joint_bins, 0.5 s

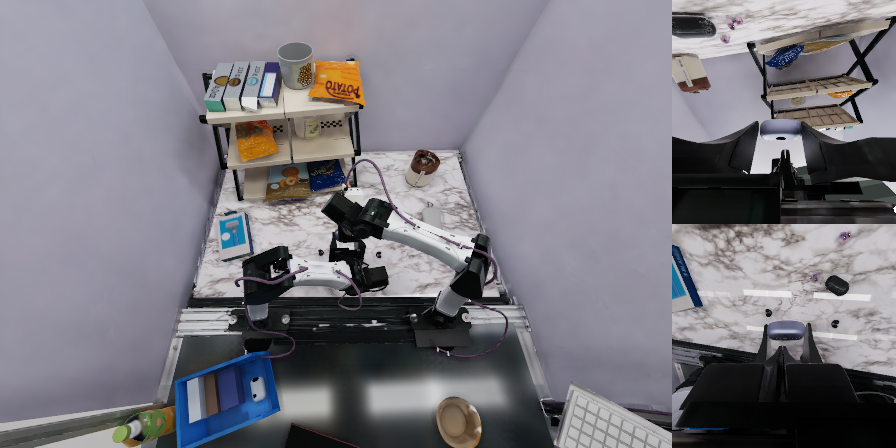R joints 61 97 95 -62 22 51, 222 14 212, 51 17 -84, 12 -99 -12, 0. L joints -78 105 65 -47 -67 103, 236 18 167, 91 17 -38, -12 98 14, 63. Camera -166 47 964, 49 0 -87, -1 -100 0

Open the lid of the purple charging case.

119 135 133 132 122 121 0 128 128 128 128 128 128 54
